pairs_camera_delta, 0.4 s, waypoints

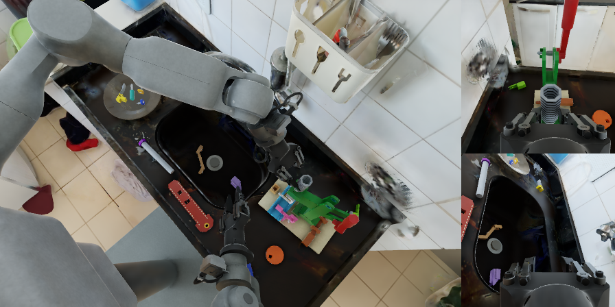R 9 112 771, -1 -66 75, 54 -64 -55, 43. L 183 80 720, 54 67 51, -66 71 -25, 28. Camera 1080, 0 -34 -94

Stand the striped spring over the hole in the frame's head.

R: position x=+0 y=+0 z=+0 grip=+1 | L: position x=-1 y=+4 z=+10 rotation rx=-0.3 ry=+0.2 rz=-0.2 grip=-28
